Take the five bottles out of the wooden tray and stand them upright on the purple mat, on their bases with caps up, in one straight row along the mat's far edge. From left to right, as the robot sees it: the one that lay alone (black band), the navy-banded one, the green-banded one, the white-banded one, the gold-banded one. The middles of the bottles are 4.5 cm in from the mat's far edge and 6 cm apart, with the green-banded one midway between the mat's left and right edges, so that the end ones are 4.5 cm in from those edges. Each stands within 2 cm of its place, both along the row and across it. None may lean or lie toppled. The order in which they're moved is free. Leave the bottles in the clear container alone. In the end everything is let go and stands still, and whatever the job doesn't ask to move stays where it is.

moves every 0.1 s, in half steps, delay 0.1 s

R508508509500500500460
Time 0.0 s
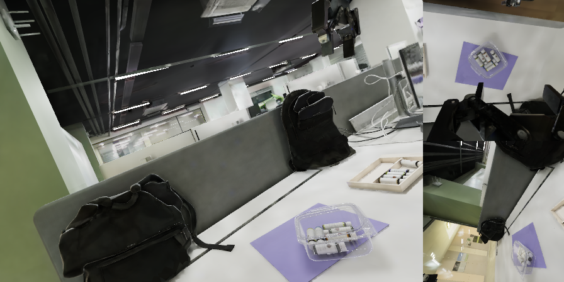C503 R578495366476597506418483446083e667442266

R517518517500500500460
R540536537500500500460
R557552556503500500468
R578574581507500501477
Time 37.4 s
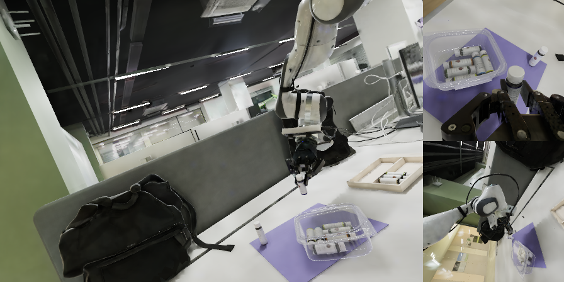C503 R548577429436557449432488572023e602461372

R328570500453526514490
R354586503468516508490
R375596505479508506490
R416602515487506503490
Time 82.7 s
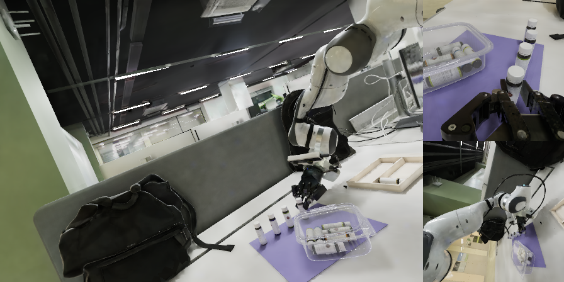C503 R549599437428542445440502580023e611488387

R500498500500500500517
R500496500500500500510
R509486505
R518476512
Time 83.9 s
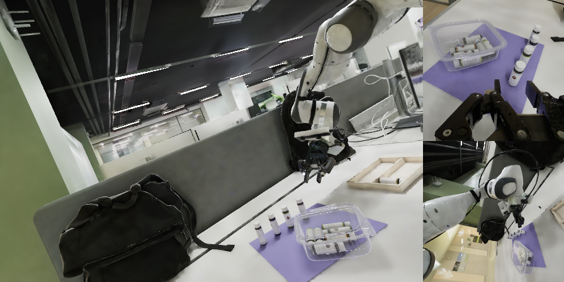C503 R572582443438557446429489570040e615471383

R579496466568454486500
R580500464568454486500
R583500467568454486500
R586500469567454487500
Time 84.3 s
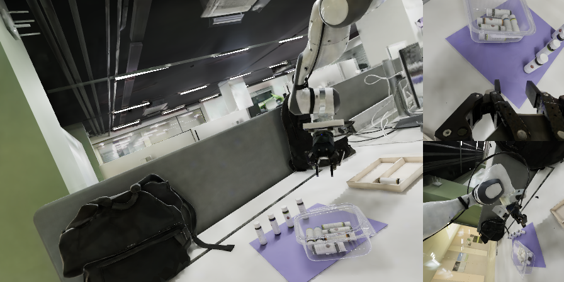C503 R584582440455578457415477547040e613457374

R589500472568454488500
R590500475568452488500
R590500475568452486500
R590500477568452486500
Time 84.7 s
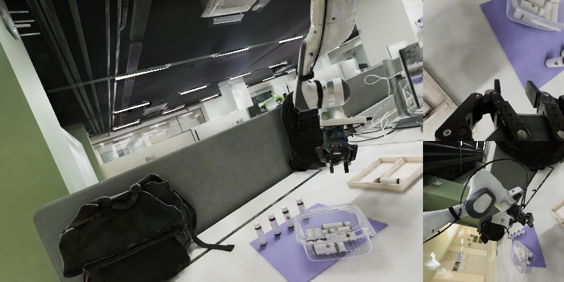C503 R597584438468592477406472519040e613445364

R588500481568452486500
R587500485568452486500
R583504490568454486500
R576506495564456487500
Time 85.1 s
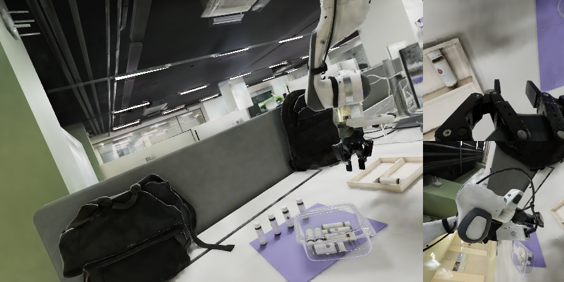C503 R609586436478597502403478488040e615438357

R559502496547466489500
R556504507540470491500
R551504513536474490500
R551508520536476493500
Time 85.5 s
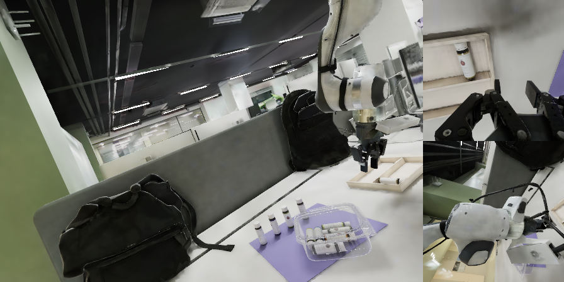C503 R617588433480596520406487470040e619436356

R552514519533478491500e535514530
R541512520526482493500
R554532528525484492500
R568554534523484490500
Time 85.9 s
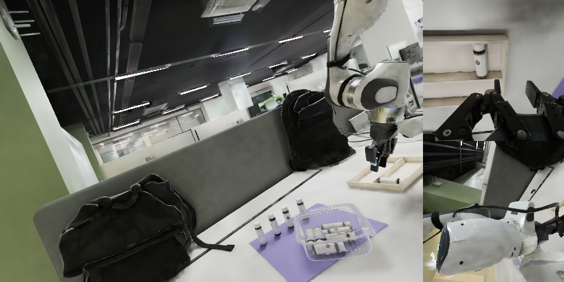C503 R624589432480593531408493460040e623437358

R569570535519488492500
R565580540512490494500
R546554535508494496500
R526526529507496498500
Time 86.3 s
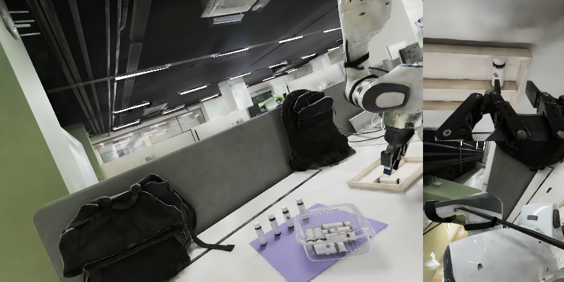C503 R633597431481592535410498456040e625441363

R509508528506496499500
R502498530507498501500
R501498531507498501500
R501498531507498501500
R502498530507498501500
R500498528507498501500
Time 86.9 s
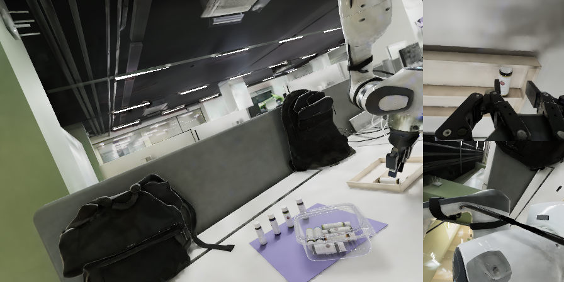C503 R634598432481592535410499456040e625442365

R503500525506498499500
R503502518
R505506509
R503508503
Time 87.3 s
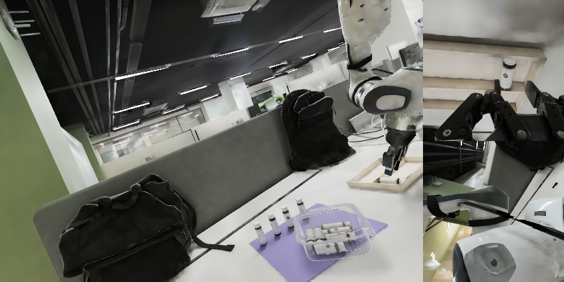C503 R634597435481591538411500455040e625443365

R501508498
R501506498
hold
hold
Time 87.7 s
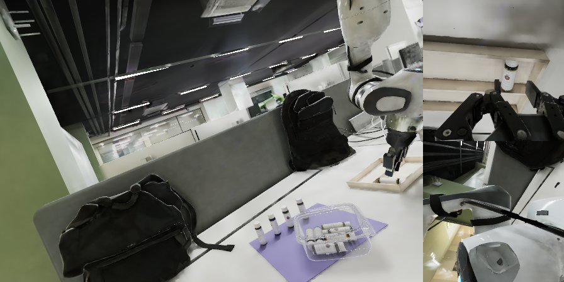C503 R635599435481591537411500455040e625443366

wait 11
R497508503
R496520505
R495538509
R494554511500502500500
R497562510
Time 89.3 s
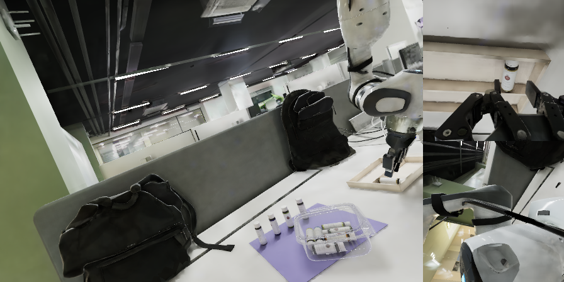C503 R634600435481591538410499456040e624445367

R501562508
R502546504
R503530500
R503516500
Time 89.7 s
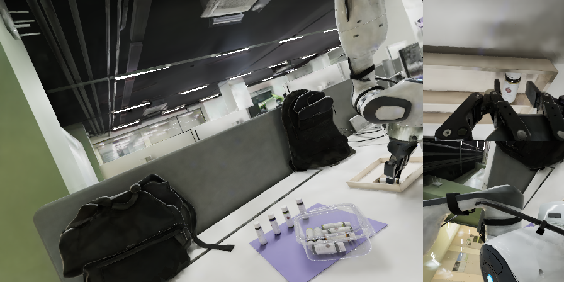C503 R634607436481591537410499456040e624449371

R500510500
R499506502
R499508502
R499508502
R497508500
